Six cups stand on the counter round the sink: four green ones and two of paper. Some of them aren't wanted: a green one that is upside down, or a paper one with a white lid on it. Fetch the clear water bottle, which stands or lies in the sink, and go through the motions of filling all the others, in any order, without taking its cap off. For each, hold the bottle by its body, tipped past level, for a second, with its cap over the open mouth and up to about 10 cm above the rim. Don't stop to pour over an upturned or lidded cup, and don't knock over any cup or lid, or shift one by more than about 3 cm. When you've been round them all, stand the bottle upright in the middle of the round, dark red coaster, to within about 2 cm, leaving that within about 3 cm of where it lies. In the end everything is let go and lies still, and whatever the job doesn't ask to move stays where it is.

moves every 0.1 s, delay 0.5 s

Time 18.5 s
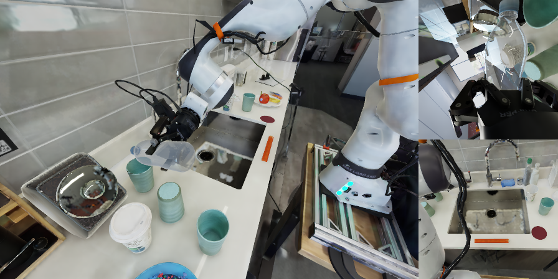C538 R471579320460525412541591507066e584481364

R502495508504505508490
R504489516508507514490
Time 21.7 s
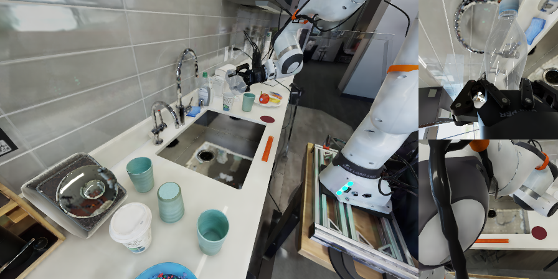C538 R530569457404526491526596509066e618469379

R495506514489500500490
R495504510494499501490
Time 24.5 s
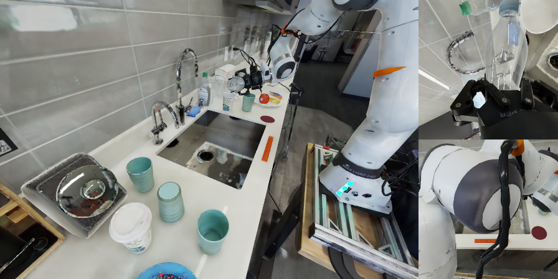C538 R532578474404525489527590467066e611479395

R503497502506501500490
R506495502511501500490
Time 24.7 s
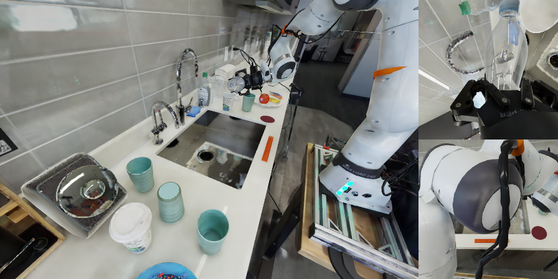C538 R533578473404525489527590467066e611479395

R512491503520500501490
R517487503526500501490
R525486503531501501490
R531486504535501502490
R547490504527501502490
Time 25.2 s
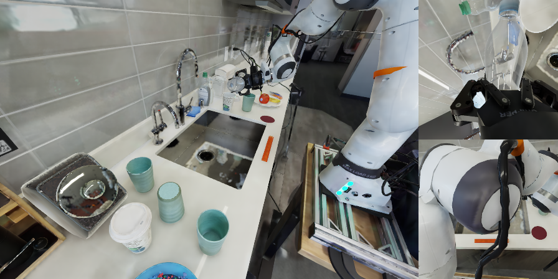C538 R533578474404525490527591468066e611479394

R561494506519502502490
R562502506499502501490
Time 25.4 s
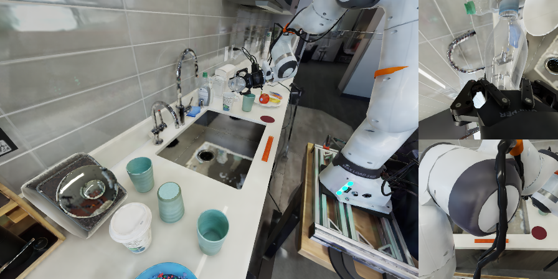C538 R535577474404526492527593477066e612478393

R556507504484500502490
R541511502474500502490
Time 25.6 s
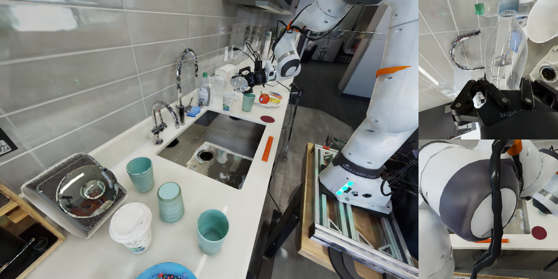C538 R538575475404527495527596491066e614476391

R529515503470499501490
R517518505473498500490
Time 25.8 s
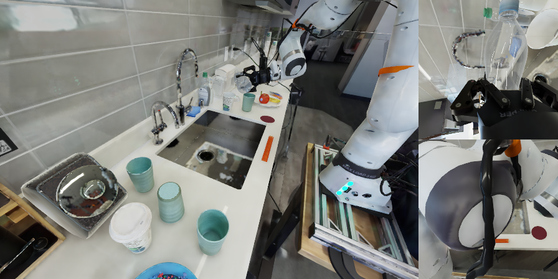C538 R544574475404527499527596504066e617474389

R511518508476498500490
R505515509484498500490
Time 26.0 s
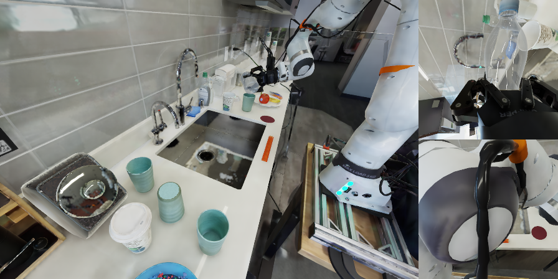C538 R557574476404527500527596501066e620473389

R502511509491498500490
R501507508495498501490
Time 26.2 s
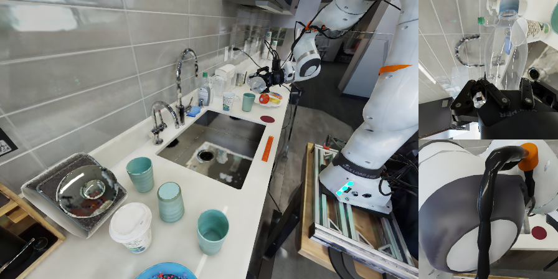C538 R562574475404526498526596491066e622473391

R500503508497498501490
R501502508
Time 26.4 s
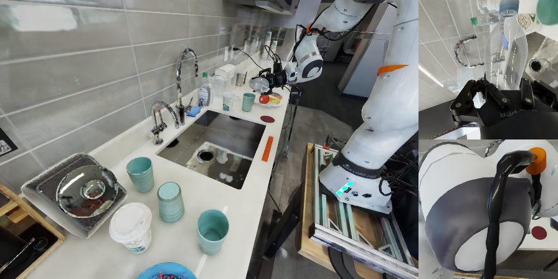C538 R565576475404526495526594478066e622475393

R501502508
R501503507
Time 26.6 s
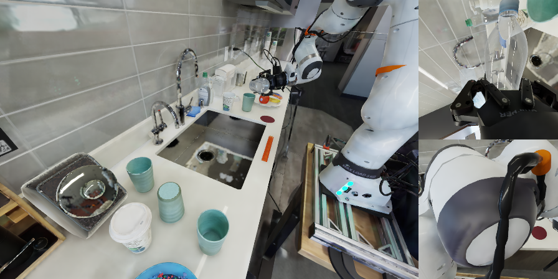C538 R566578475404526493527592471066e621476395

R501504505
R500503502
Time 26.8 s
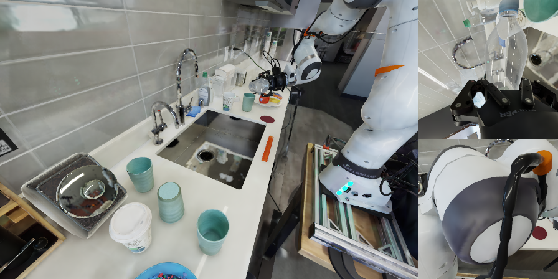C538 R565579475404526492527591469066e621477396

hold
hold
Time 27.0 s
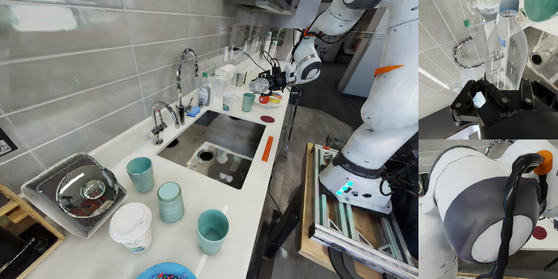C538 R565578476404526492527591468066e621477396

R499498499
R499498499
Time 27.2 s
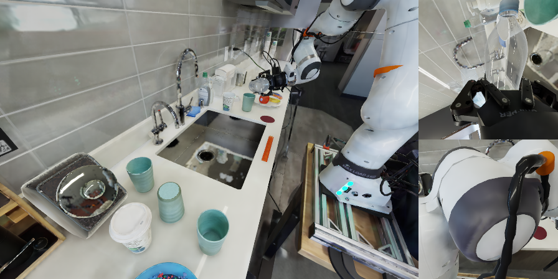C538 R566579477404525491527591468066e621478398

R499498499
R499498498
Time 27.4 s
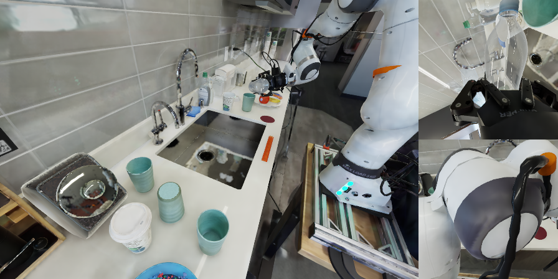C538 R566580477404525490527591468066e620479399

R499498499
R500498499
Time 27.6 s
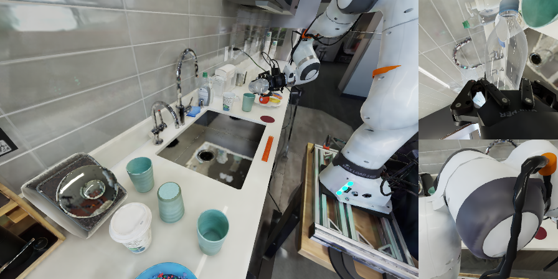C538 R566580477404525490527591468066e620479399

R500498499
R500498499
R500498499
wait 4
R501501499
hold
hold
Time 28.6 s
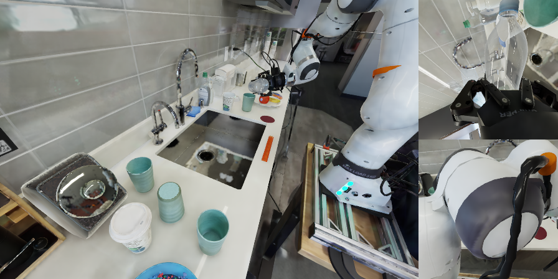C538 R565579477404525490527591468066e620479399

hold
hold
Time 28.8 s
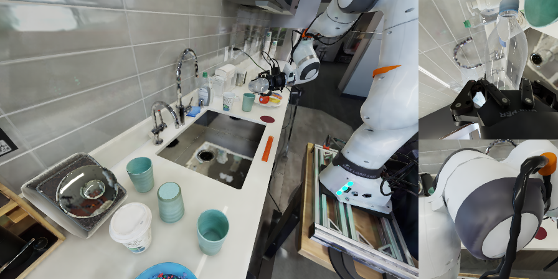C538 R566579477404525490526591468066e620479399

hold
R500500500506499501490
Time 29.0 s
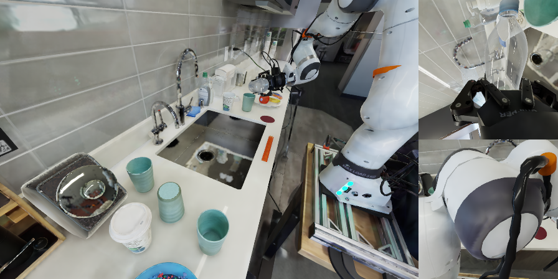C538 R566579477404525490526591468066e620479398

R500500500511499501490
R502498500519498503490
R503495500525498504490
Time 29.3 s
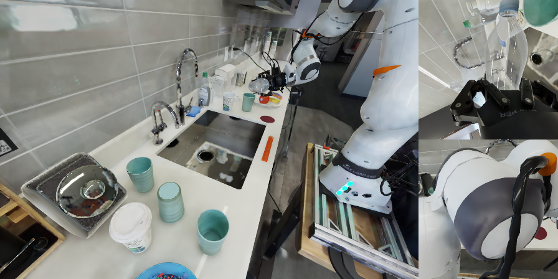C538 R566579477404525490526591468066e620479398

R506492501532498506490
R508489502536498507490
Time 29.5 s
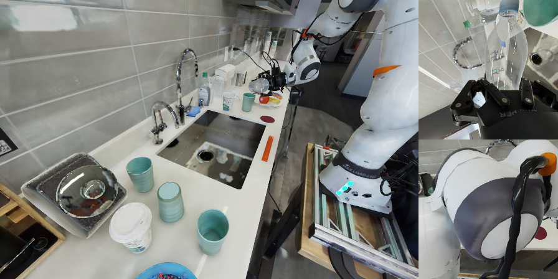C538 R566579477404525491527591468066e621479398

R509486503539498508490
R510484503540499509490
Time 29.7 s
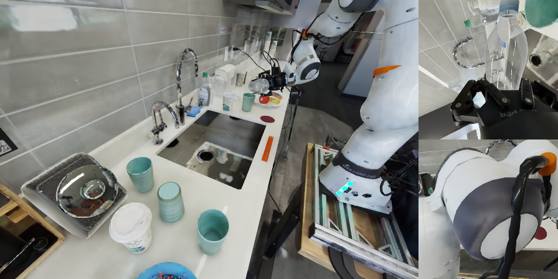C538 R566579477404525491527592472066e621479398

R512483503540499509490
R513482502540498510490
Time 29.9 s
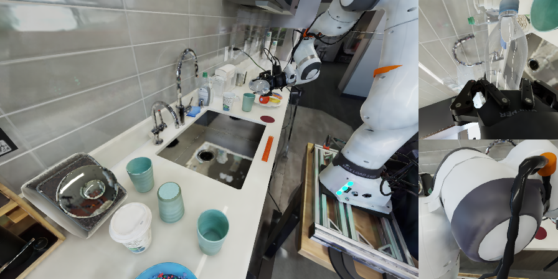C538 R566579477404525491526595484066e621478397

R515481502540498510490
R517481502540498510490
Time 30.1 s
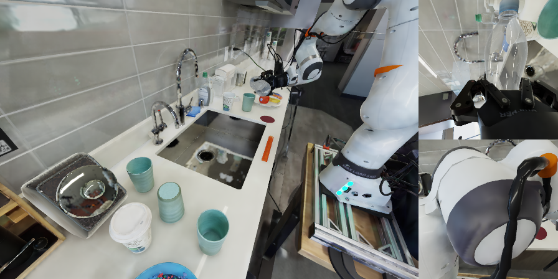C538 R568578476403524493524597502066e622477397

R518482502540498510490
R520484502540498510490
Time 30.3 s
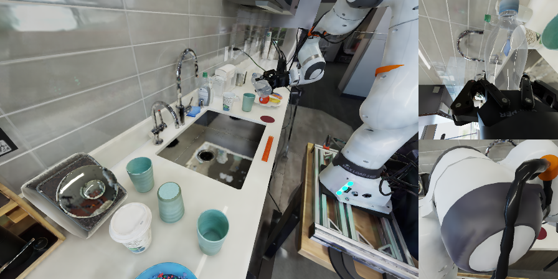C538 R570576477402522497520595526066e624476395

R522487502540498510490
R523491502540498510490
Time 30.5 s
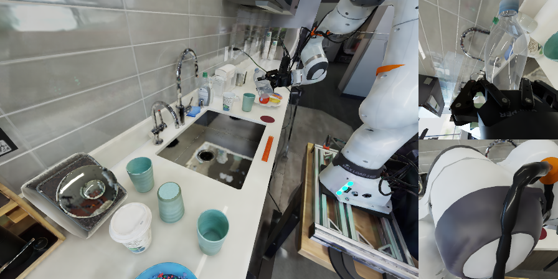C538 R572574476402519498516588544066e625475395

R525499502539498510490
R526507502539497510490
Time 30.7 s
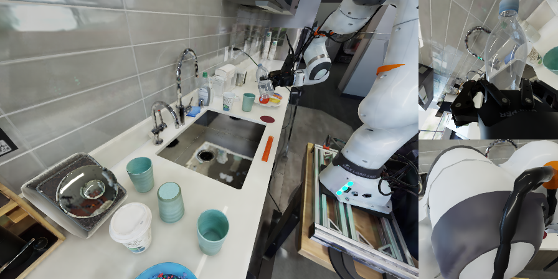C538 R574572476401517499513581556066e626475394

R527522502537497509490
R527533503536496508490
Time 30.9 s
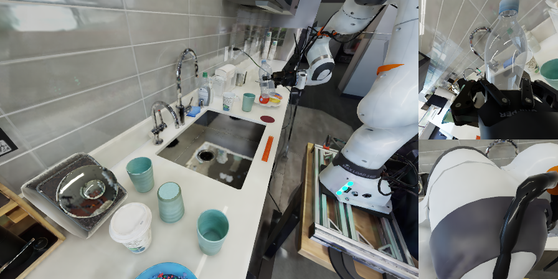C538 R577570476401513500509569572066e628475394

R525548505532496507490
R522559505528495506490
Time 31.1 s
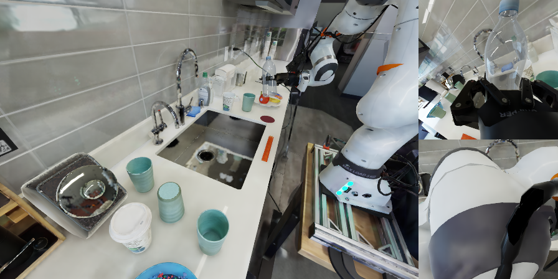C538 R580568476400509500505554584066e629475395

R517565505519495504490
R512568505511496503490
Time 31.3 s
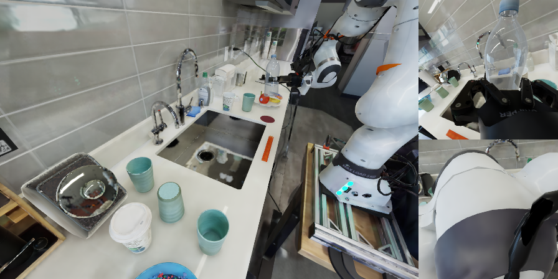C538 R584568475400505501503537593066e630476397

R508562505506496503490
R506554505504496503490
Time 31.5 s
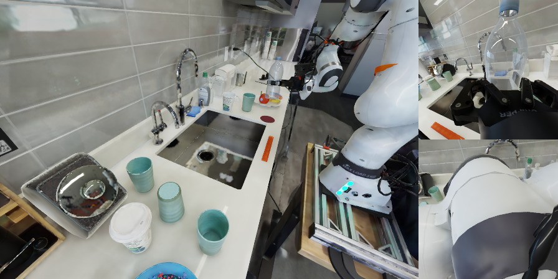C538 R587572474400502501502521598066e631479401

R504544506503497503490
R504537507503498503490
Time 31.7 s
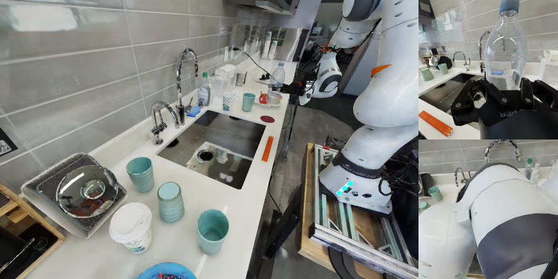C538 R591579474400500501501508600066e632484407

R503529507502498503490
R503524506502499504490
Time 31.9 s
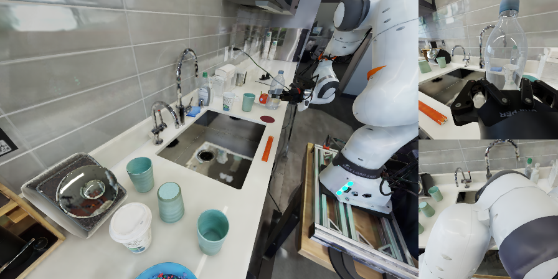C538 R592588474400500500500503600066e632491412

R503519506502499504490
R503516506502500504490
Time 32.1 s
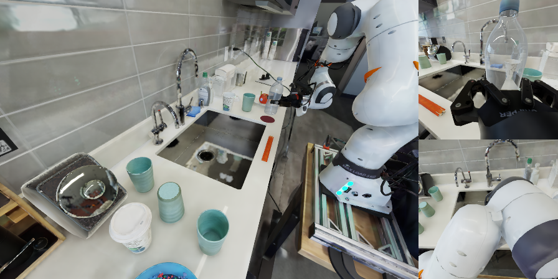C538 R593596474400500499499502600066e632496417

R502512506502500504490
R502508505502500503490
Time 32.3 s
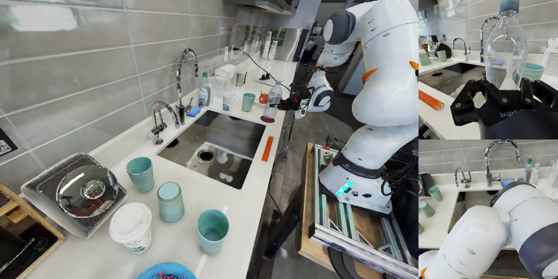C538 R593602474400501498498502600066e632501419

R502506505502500503490
R502505505502500503490
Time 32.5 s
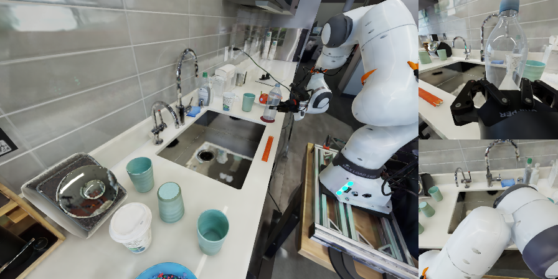C538 R593604474400500497497502600066e632502420

R502505505502500503490
R502505504502500503490
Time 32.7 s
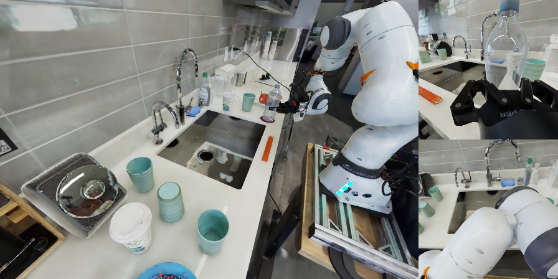C538 R593605474400500497497502600066e633504421

R502505504501501503490
R502505503
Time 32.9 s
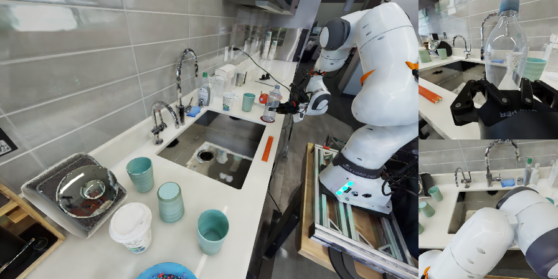C538 R593606474400500497497502600066e633505422

R501503502
R501502501
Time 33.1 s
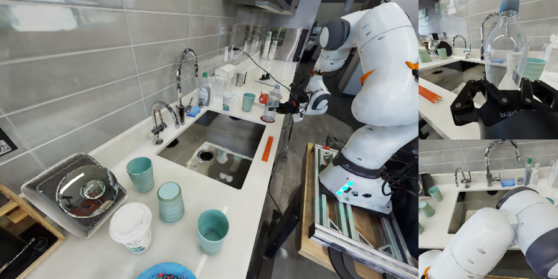C538 R593606474400500497497501600066e633505422

R500503501
R500503501
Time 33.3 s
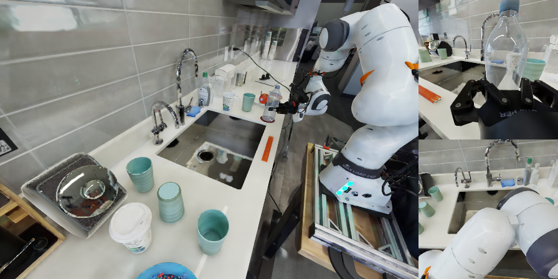C538 R593606475400498497497500600066e633506423

R500503501
R500503501500500498523
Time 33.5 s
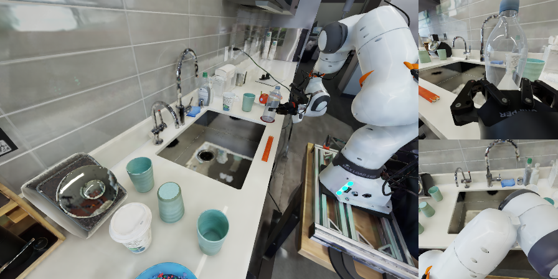C538 R594607475400497497497500600066e633507423

R500503501500500498523
R500503501500500498523
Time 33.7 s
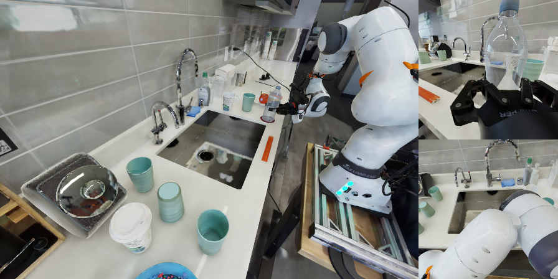C538 R594606475400496497497500600066e633508423

R500503500500500498516
R499502499500500499507
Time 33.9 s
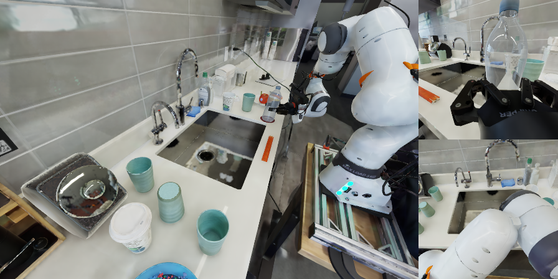C538 R594606475400496497497500600066e633508423

R498500498
R498498499
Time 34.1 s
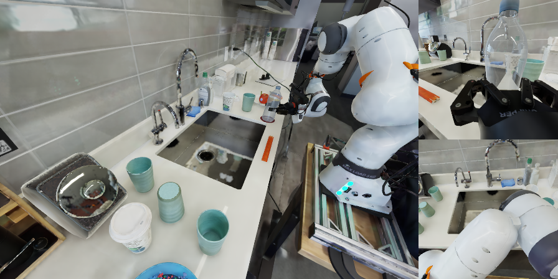C538 R594606475400496497497500600069e633508423

R498498499
R499498499
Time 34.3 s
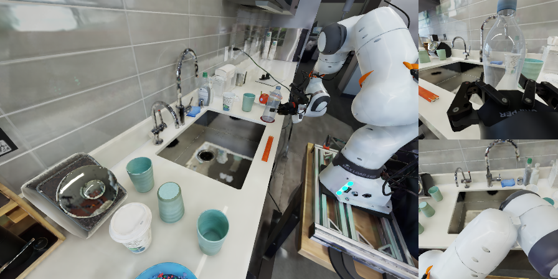C538 R594607476400497497497500600085e633508423

R500498499
R500498499
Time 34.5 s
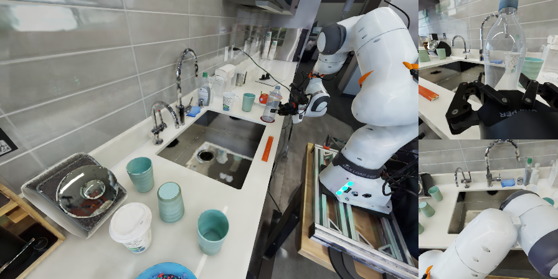C538 R594608476400498497497500600088e633508423

R500498499
R507498500
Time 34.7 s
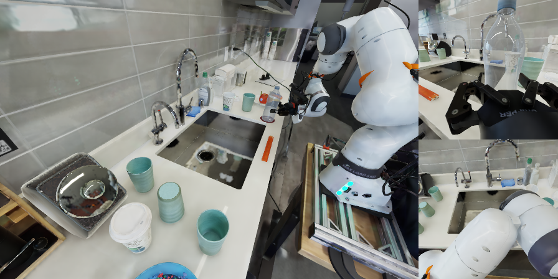C538 R594608476400498497497500600088e632508423

R513498500
R525497500
R534496500
R545493499
R551489497499497502500
R550484496499497502500
R546482496499496502500
